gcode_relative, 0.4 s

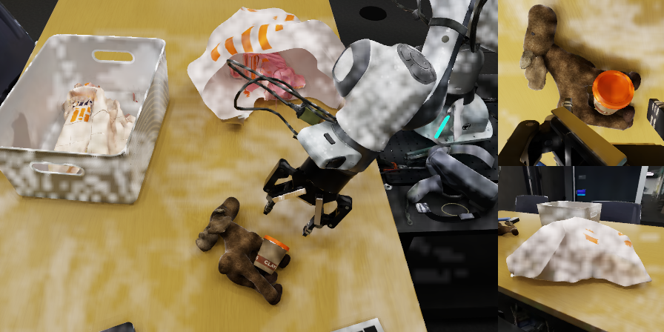R 443 470 109, 46 14 -88, -87 29 -41, 71. Camera 510 928 764, 0 -67 -74, -100 0 0

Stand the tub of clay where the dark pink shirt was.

G91 G1 X0.9 Y0.9 Z-0.6 A0.3 B-0.3 C-0.1 S71.2
